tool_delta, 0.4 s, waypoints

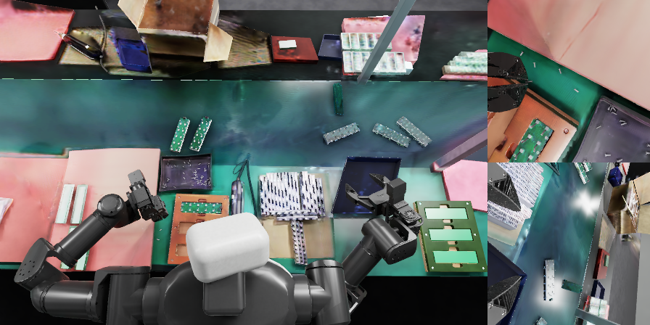R 396 1100 349, -33 56 76, 92 1 39, 92. L -332 1252 239, 3 100 -6, 88 0 47, 4. Camera 1337, -1 94 35, 100 1 0

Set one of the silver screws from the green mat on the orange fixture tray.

L500515497502509569496
